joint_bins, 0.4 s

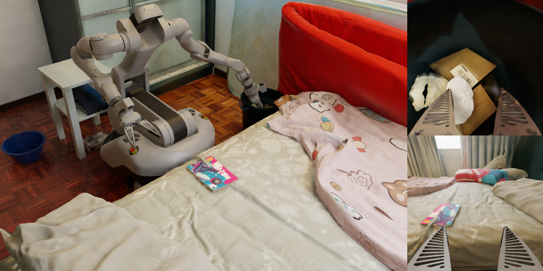R joints -127 4 9 -162 6 -17 5, 340 -269 539, 93 -2 -37, -2 -100 -1, 119. L joints 85 36 -42 -71 -69 42 19, 146 779 188, 21 40 -89, 89 -46 0, 103. Camera 1585 -1026 1550, -62 55 -56, 66 75 0

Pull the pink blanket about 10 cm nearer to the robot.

128 128 128 128 128 128 128 252 163 113 96 64 107 146 153 223
